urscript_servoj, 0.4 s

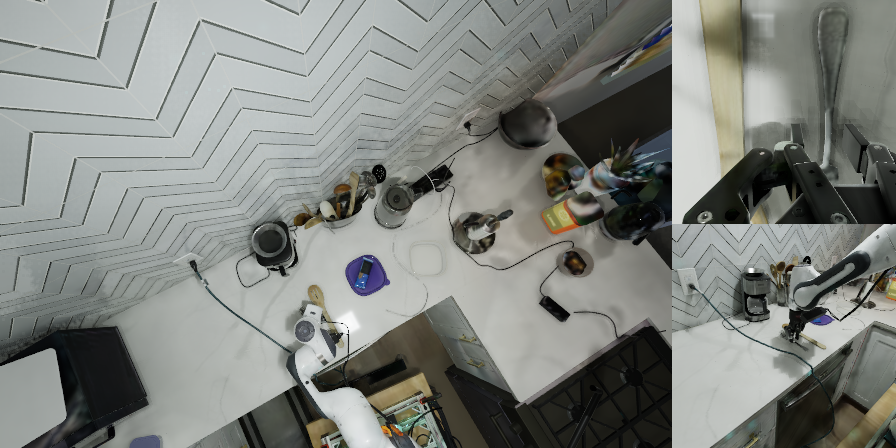R joints -4 8 15 -123 -3 133 6, 553 110 18, 0 0 -100, -11 99 0, 38. Camera 580 -12 1516, 23 -9 -97, -37 -93 0
servoj([-0.0613, 0.1464, 0.2633, -2.1382, -0.0529, 2.3143, 0.1111])
rq_move(145)

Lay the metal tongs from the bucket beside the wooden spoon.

servoj([-0.0677, 0.0562, 0.2579, -2.1374, -0.0474, 2.2824, 0.0858])
rq_move(144)
